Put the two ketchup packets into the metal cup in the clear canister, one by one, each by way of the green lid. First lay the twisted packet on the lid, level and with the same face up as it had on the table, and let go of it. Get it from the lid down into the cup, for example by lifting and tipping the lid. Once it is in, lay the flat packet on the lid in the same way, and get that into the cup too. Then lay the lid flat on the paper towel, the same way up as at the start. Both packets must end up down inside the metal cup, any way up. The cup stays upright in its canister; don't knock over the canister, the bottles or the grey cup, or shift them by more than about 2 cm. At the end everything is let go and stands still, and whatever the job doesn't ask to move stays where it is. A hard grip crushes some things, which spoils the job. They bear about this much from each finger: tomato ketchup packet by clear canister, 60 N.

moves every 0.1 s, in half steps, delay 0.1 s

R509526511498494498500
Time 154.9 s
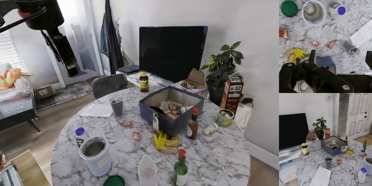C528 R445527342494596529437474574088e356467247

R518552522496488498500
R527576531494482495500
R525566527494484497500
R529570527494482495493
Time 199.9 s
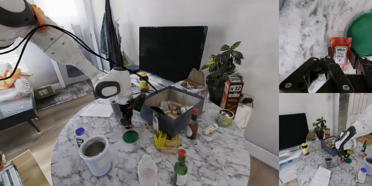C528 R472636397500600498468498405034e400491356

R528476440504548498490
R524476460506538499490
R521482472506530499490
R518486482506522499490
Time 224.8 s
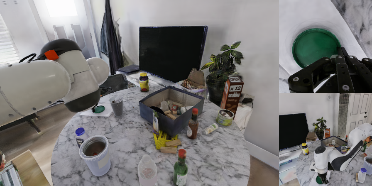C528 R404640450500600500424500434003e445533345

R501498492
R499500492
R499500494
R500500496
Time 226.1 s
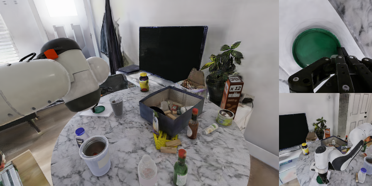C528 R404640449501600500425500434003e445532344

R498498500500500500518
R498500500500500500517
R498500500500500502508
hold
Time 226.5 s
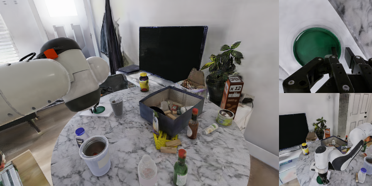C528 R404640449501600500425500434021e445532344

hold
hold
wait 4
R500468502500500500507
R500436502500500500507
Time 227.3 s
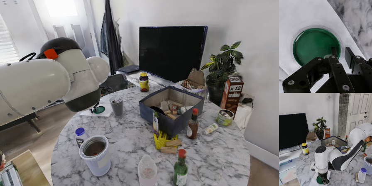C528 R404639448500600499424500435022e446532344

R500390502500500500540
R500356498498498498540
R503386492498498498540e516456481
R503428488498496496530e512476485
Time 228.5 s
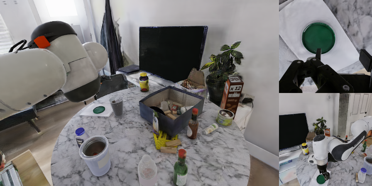C528 R404620448501600499425500434071e447523342

R501500506
R503502506
R502502504
hold
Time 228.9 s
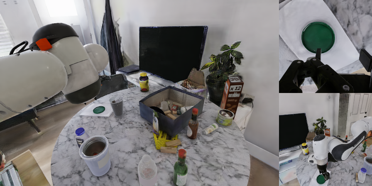C528 R404620448500600499425499434071e448524341

hold
hold
hold
hold
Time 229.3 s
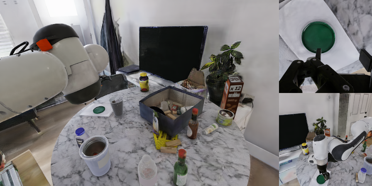C528 R404620449500600499425500434071e448524341

hold
hold
hold
hold
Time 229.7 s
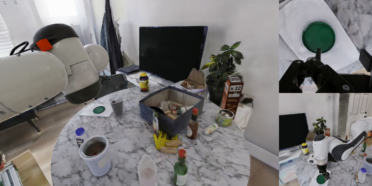C528 R404620449500600499425500434071e448524341

hold
hold
hold
hold
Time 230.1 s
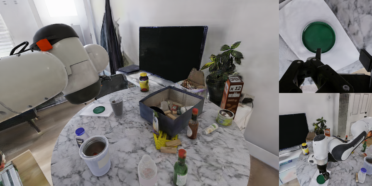C528 R404620449500600499425500434071e448524341

hold
hold
hold
hold
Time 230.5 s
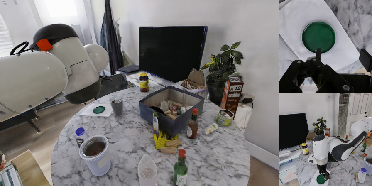C528 R404620449500600499425500434071e448524341

done
